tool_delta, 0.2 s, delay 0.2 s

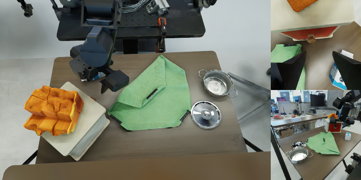R -118 485 266, -26 91 -32, -74 3 67, 60. Camera 563, 0 89 45, 100 0 0

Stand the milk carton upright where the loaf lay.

R480543507495460518500
